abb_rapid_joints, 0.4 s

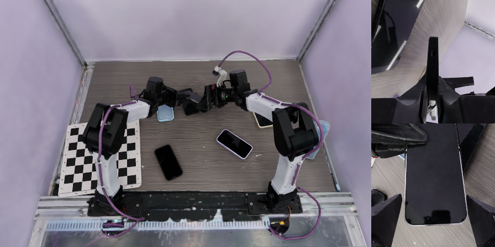R joints 18 109 69 -1 -38 9, 408 -56 100, 37 77 -51, 58 -63 -53, 89. L joints -22 115 68 13 19 -91, 456 27 93, 61 -59 -53, 53 -20 83, 11. Camera -162 16 953, 48 1 -87, -1 -100 -2
T_ROB_R: MoveAbsJ [18.2,108.7,69.5,-1.4,-38.1,9.3], vmax, fine, tool0;
T_ROB_R: g_MoveTo 89.1;
T_ROB_L: MoveAbsJ [-21.6,114.9,67.7,13.1,18.8,-90.6], vmax, fine, tool0;
T_ROB_L: g_MoveTo 10.7;

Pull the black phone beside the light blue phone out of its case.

T_ROB_R: MoveAbsJ [17.9,107.7,71.1,-3.1,-38.3,7.9], vmax, fine, tool0;
T_ROB_R: g_MoveTo 89.3;
T_ROB_L: MoveAbsJ [-21.5,114.8,67.7,13.3,19.9,-90.6], vmax, fine, tool0;
T_ROB_L: g_MoveTo 0.0;
